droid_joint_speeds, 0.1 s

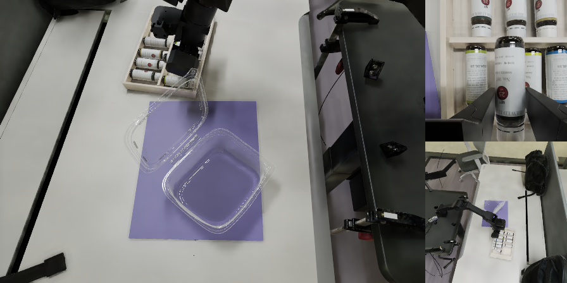R joints -13 145 118 -43 1 -6, 550 -127 68, 34 -9 -94, -12 -99 5, 22. Camera 437 349 577, 5 -45 -89, -100 -7 -2

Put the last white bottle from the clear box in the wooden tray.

[0.01, -0.06, -0.11, 0.08, -0.01, -0.01, 0.80]
